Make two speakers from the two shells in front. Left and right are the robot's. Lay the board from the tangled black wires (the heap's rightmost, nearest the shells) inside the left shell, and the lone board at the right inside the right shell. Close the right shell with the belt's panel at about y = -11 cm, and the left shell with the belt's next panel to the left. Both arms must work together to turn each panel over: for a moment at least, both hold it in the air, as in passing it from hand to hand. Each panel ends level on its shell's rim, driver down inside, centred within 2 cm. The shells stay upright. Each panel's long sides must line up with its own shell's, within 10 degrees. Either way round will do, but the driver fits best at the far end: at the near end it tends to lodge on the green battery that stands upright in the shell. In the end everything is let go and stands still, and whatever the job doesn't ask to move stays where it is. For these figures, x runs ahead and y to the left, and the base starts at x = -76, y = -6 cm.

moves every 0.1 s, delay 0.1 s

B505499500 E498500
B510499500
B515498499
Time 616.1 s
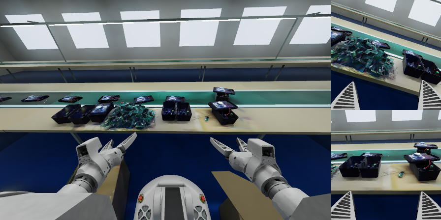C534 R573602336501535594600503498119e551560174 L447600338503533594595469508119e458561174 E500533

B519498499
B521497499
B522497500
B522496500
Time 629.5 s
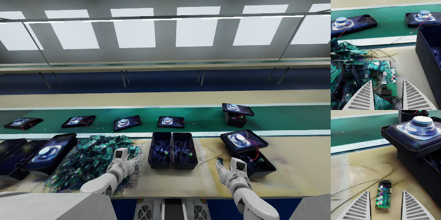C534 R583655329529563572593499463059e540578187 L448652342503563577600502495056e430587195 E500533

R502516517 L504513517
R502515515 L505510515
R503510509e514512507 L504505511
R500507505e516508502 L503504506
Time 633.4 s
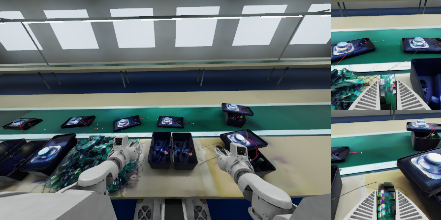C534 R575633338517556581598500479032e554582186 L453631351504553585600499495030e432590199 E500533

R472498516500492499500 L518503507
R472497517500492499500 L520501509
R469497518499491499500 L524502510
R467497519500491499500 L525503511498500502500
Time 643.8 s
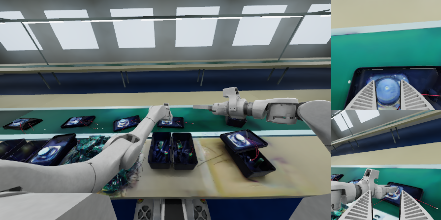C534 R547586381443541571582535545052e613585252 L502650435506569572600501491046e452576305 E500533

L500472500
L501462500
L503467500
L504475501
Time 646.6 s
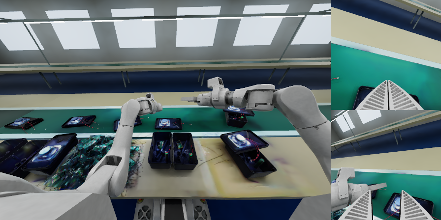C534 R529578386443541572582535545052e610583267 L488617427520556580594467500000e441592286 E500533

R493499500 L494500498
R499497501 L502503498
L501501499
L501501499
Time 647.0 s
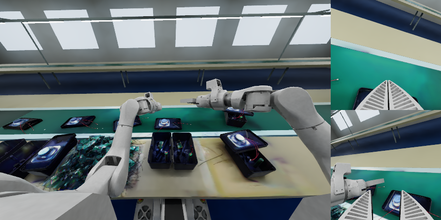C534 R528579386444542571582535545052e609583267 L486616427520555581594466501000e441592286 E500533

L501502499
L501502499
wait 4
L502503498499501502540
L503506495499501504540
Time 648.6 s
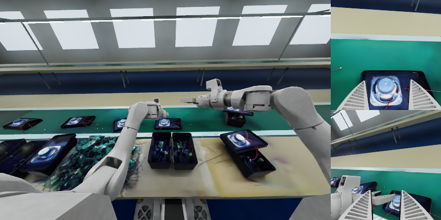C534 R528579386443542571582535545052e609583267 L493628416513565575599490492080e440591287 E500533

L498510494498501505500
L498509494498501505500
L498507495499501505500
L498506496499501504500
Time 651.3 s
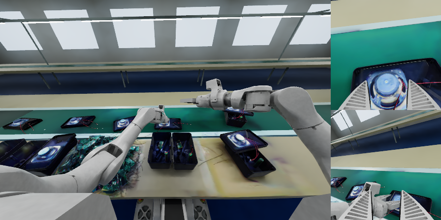C534 R528579386443542571582535545052e609583267 L494648425512569572599500483074e436582297 E500533

L501503507
L501503506
L501503505
L501503505
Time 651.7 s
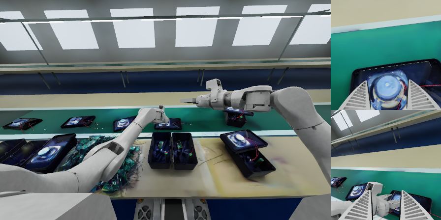C534 R528579386443542571582535545052e609583267 L495650427512569572599500484074e437581299 E500533

L501503505
L501502505
L501500503
L501499502
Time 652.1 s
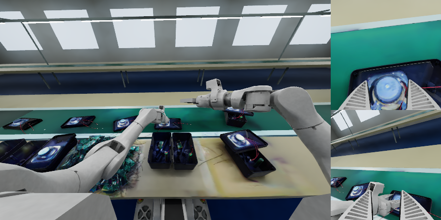C534 R528579386443542571582535545052e609583267 L495652429512569572599500484074e438580300 E500533

hold
hold
L501499501500501500460
L501499500500501500460
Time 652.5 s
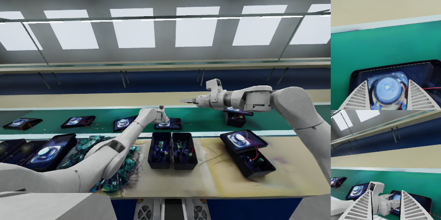C534 R528579386443542571582535545052e609583267 L495652429512569572599500483056e438580301 E500533

L500500500500500500460
L499501500500500500460
L499500500500500500460
L499500500500500500460
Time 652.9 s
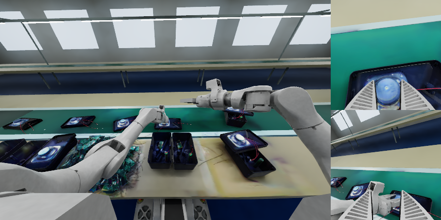C534 R528579386443542571582535545052e609583267 L495651429512568572599500483046e438580301 E500533

L499494499
L499487499
L500472500
L502461501
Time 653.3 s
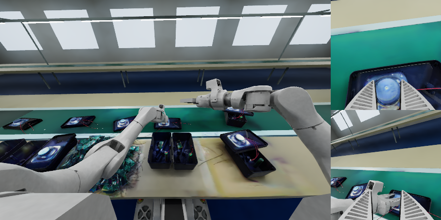C534 R528579386443542571582535545052e609583267 L494649428512569572599501483046e438580301 E500533

L503464502
L504473502
L504486501
L503492501
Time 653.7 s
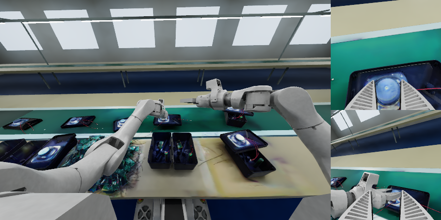C534 R528579386443542571582535545052e609583267 L494638429511569572599501483046e437578302 E500533

L503496501
L503496501
L502497501
L502497500
L501497500
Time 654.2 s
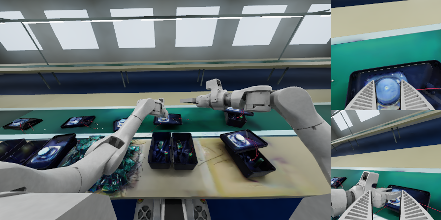C534 R528579386443542571582535545052e609583267 L495637429512569572599501483046e437578302 E500533

L501498501
hold
hold
hold
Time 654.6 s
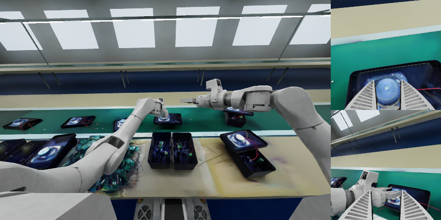C534 R528579386443542571582535545052e609583268 L495636429512568572599501483046e437578302 E500533

hold
R497499501 L497494497501499498490
R495497501 L493487495501498495490
R491493504 L486479491503497492490
R488491506499500501500 L482475488504497489490
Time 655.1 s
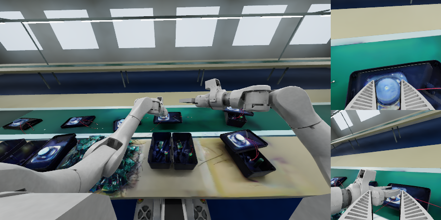C534 R526579386443542571582535545052e609583269 L494632428515567573599495485046e435580299 E500533

R489489506 L482479488503497490490
R485486509 L481482486503496489490
R478484510 L481479485505495486490
R483483509 L485487489504496489490e484511475
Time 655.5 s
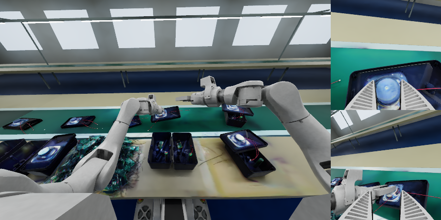C534 R520576388443543570582536545052e606582275 L486622424521559578597479490046e430587289 E500533

R482481510501500502500 L487491488504497488490e484511472
R476481511499500502500 L479488488505495485490
R471477513 L477488486506494482490
R471474515501500501500 L481492484506494482490
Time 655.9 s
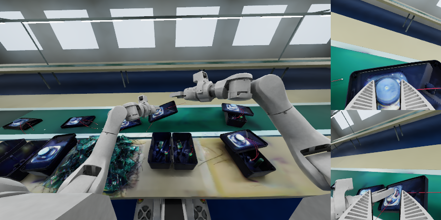C534 R511571392442543569581538545052e601580284 L479615420527549583592461494046e424592277 E500533

R471478515501499502500 L480493485506494482490
R472481515e488485524 L481492485506494481490
R474488517e489486521 L481492485505494481490
R478491521500501501500 L481491485505494482490
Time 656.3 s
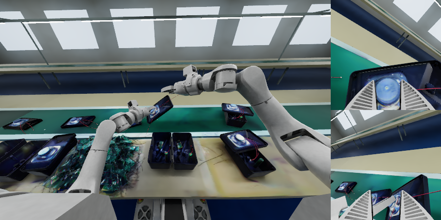C534 R498566396440543568580539546052e594577294 L471611415531535589579439497046e423598261 E500533

R481498521 L482491486506495483490
R484501519 L485492488505495485490
R487502514 L487495490504496488490
R491502512 L490493492504497490490
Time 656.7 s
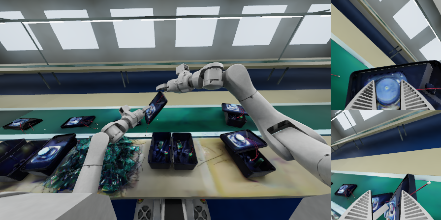C534 R491566403440543568580540545052e589575299 L464608411530522593564423497046e426601249 E500533

R494503510e500496503 L490494493503497491490
R496503508e502496502 L492496494502497492490
R500501509 L493496495502498494490
R500502508 L494495496502498495490
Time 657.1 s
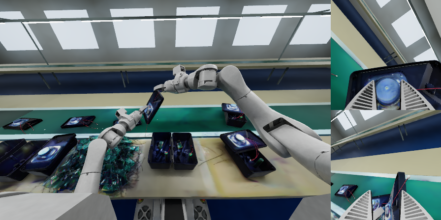C534 R487568406439542567579541546052e587574301 L460606409529515594555417497046e428602244 E500533

R499501505 L495496497502499496490
R499501505 L496495497502499496490
R499501505 L495496497502499495490
R499502505 L495497497502498495490
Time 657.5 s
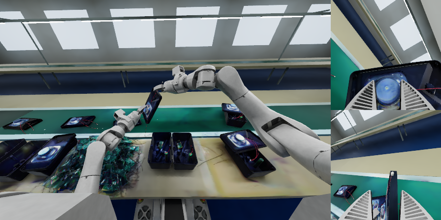C534 R487569407440543568579540545052e586574301 L458604407528511595550414495046e429602242 E500533

R500501504 L496498498501499497490
R501500503 L498499499
R501499503
R501499502
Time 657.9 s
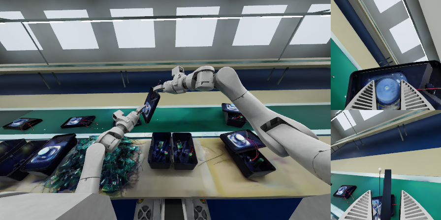C534 R486569408440543568579540545052e586574301 L457604407527510596547412495046e430602241 E500533

R501499502
R501499501
hold
hold
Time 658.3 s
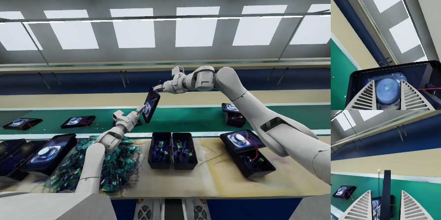C534 R486569408440542568580540545052e586574301 L457604407528509596547412495046e430602241 E500533

hold
R499501502
R498502504
R494504508
R492505510500501500500
R494503507
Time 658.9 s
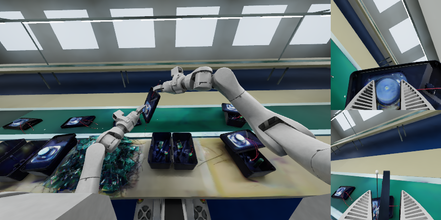C534 R485571411441542569580540545052e584574302 L457604407528509596547412495046e430602241 E500533

R495502505
R496503507
R495503506
R495502505500501500500
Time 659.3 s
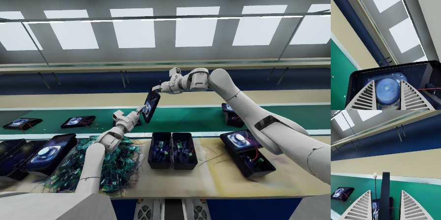C534 R483572413441542569580540544052e582573303 L457604407528509596547412495046e430602241 E500533

R496501504
R496502504
R497502505
R496502504
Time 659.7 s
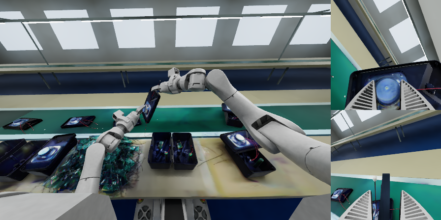C534 R482573415442542569581539544052e581573304 L457604407528509596547412495046e430602241 E500533

R498501503500500500460
R499500501500500500460
R500500500500500500465
R500500500500500500480
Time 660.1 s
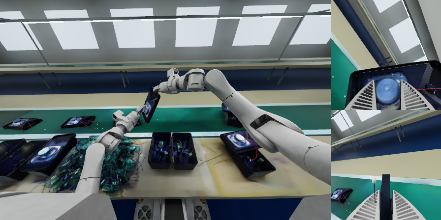C534 R481573416442542569581539544020e580573304 L457604407528509596547412495046e430602241 E500533

R500500500500500500480
R500500500500500500480
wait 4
L500500500500500500529
L500500500500500500529
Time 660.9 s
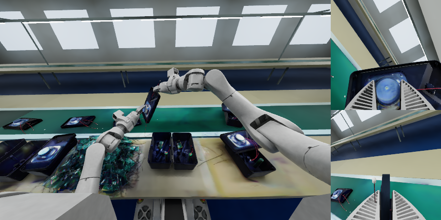C534 R481573416442542569581539544020e580573304 L457604407528509596547412495047e430602241 E500533

L500500500500500500527
L500501500500499501505
hold
hold
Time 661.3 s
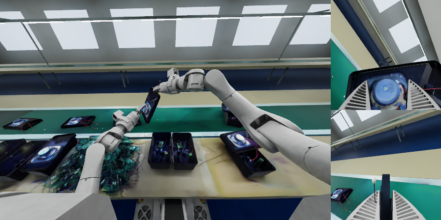C534 R481573416442543569581539544020e580573304 L457603407528509596547412495073e430602240 E500533

hold
L497499491
L495499482
R502500494502499498490 L488501473498500502508
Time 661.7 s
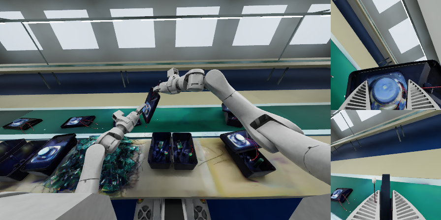C534 R481573416442543569581539544020e580573304 L457603405527509596548412495073e430602238 E500533

R505501488504497495490 L485502468497500503508
R504503490503497495490 L490503478497500503505
R508506482506495492490 L488508489495500506500
R510506472509492488490 L481509496492499510500
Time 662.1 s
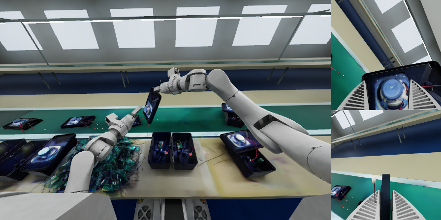C534 R483572413442542570582532548020e583573303 L451604396526513596551414498080e428601231 E500533

R514509466510491485490 L476510503490499514500
R515509467510491484490 L476509510490499516500
R515509467510491484490 L474508513490499516500
R515508467511491485490 L474507513490499516500
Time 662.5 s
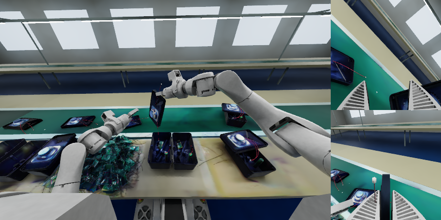C534 R488573399442544569578505562020e594572299 L440610398518534592569429513080e421599238 E500533

R515508467511491485490e524497486 L473510514490498516500
R515510466510491484490e523496486 L473511514490498516500
R515509466510492484490 L473514514490499517500
R516507468511492485490 L471515515489499517500
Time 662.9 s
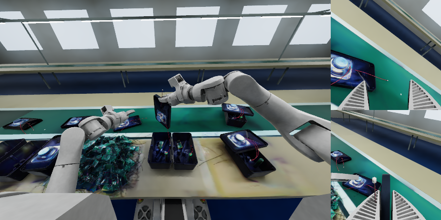C534 R493575386443545569569480570020e604569293 L429616403506550587582449524080e414595250 E500533

R516508468511492486490 L470517515489498517500
R516511468510492485490 L469516515490498517500
R511510479506495490490 L480509510494499510500
R511509481507495492490e522488483 L480510510494499510500e500493522
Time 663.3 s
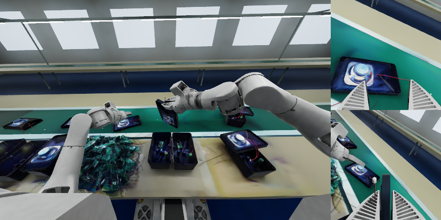C534 R497577376444545569557461572020e613565288 L420622407494560580590468531080e411591262 E500533

R513509477510494491490e527486474 L475518510491498513500e500491527
R510510479507495492490 L482514509493499509500
R511513479508495492490 L479512510494498510500
R512514474511494491490 L474519511492498513500
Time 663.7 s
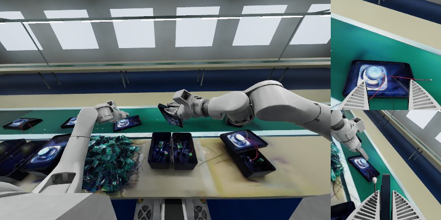C534 R501579369444543570547446570020e621561280 L412628411483565574592484535080e410588270 E500533

R509514478507496494490 L482512508494499509500
R510517478508495495490 L486505505496499505500
R512518475512494493490 L489506504496499505500
R510519477507496495490e515486462 L492505503497499504500
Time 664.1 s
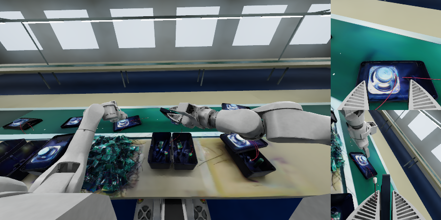C534 R505582361442537573536432563020e628556266 L406633414475568568593497537080e410585277 E500533

R510521478507496496490 L496501501
R510524474512495494490 L498500500
R509527476505495496490 Le505504499
R506526480500496498490e500505460 Le505504499
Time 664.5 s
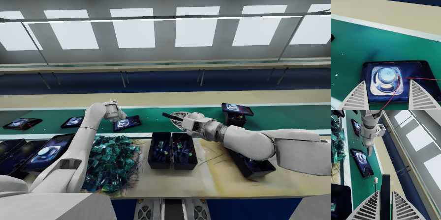C534 R508585355441529575528420553020e633551252 L404634414472569567592500538080e410584279 E500533

R509534472504495497490e500497450 L502501500
R513541464510493496490e499496439
R512541464509493496490e498500442
R515546458511492495490e495502438
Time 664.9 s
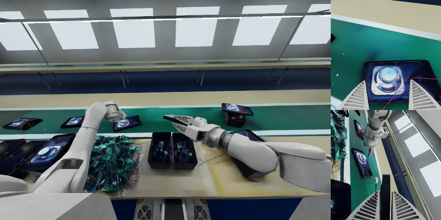C534 R510588352438523575524415547020e632552240 L404634414472569567592500538080e411584279 E500533

R517550453513491494490e494502441
R515545460508494495490e493504454
R513536468507495497490
R512523475512495497490
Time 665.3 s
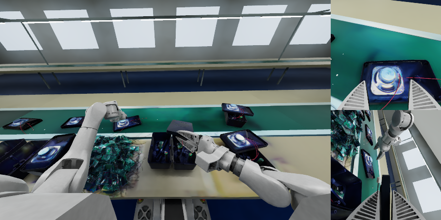C534 R514601339432515571513406533020e630554223 L404634414472569567593500538080e411584279 E500533

R509520481509496497490e492511479
R509519481510495497490e488517476
R512518480514495498490
R511516485510496498490
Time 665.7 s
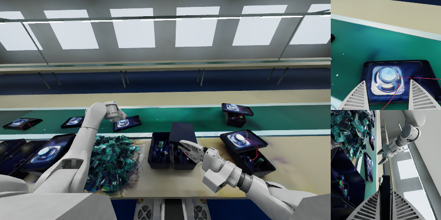C534 R518609329427508568506402518020e627557216 L404634414472569567592501538080e411584279 E500533

R511516487510496497490
R511520481513495497490e485521486 Le504504498
R509517488509497498490e485521485 Le504504498
R507517495506499500490 L503500500
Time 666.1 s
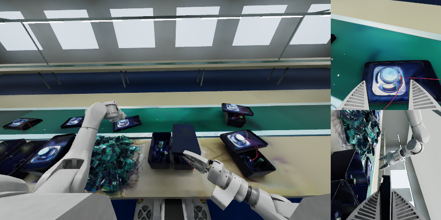C534 R521617321422501563501400503020e624562213 L404634414472569567592501538080e412585279 E500533

R505520493507498499490
R505518496506498499490
R504513502504500500490
R502513501
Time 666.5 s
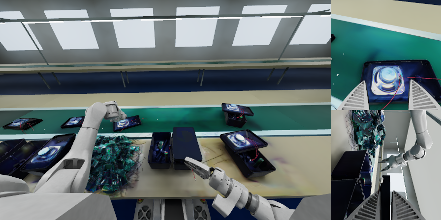C534 R523625318420498560499400496020e620569211 L404634414472569567592501538080e412585279 E500533

R501512501
R501509502
R500507501
R500505501
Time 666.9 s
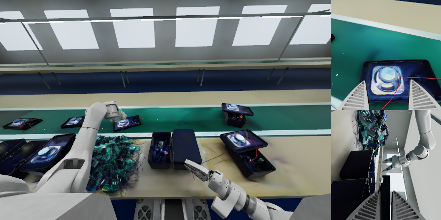C534 R523631318420498561499400495020e617573211 L404634414472569567592501538080e413585279 E500533

R500504500
R500503501
R500504500e492508497
R500504500e491508497
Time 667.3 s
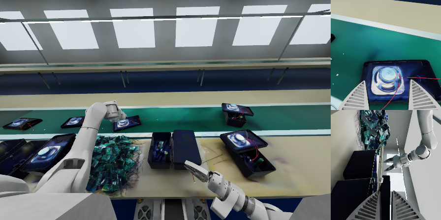C534 R523634318420498560499400495020e615575211 L404634414472569567592501538080e413585279 E500533

R500502501
hold
hold
hold
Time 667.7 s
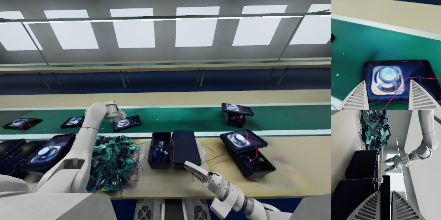C534 R523634319421498561499400495020e614577211 L404634414472569567592501538080e413585279 E500533

hold
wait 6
R500501500 L498505504501500500494
R500502500501499500490 L497510508501500500494
R500505500 L493520515
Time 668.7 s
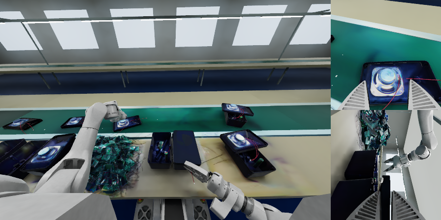C534 R523634318420497560500400495020e613577211 L404635415472568567593500538076e412585279 E500533

R499506501 L490524520
R499504501 L490518517
R499504501500499500490 L491514516500498500500
R499505501 L492514515
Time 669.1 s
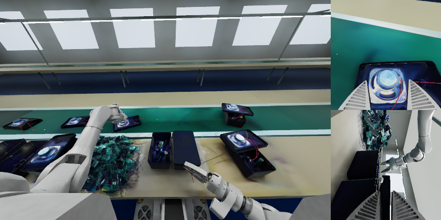C534 R523636319420497560500400494020e612579212 L402643421472569567593500538074e412582283 E500533

R500505501 L493513514
R500502501e493506499 L496507508
R500503501e493506499 L496506507
R500504500500500501490 L496507507
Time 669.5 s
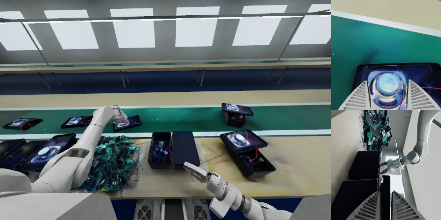C534 R523637319419496559500400493020e611580212 L400647426472569567592500539074e412579287 E500533

R500505499 L495507507
R500503500 L496505506
R500503500 L497504505
R500503500 L497504504
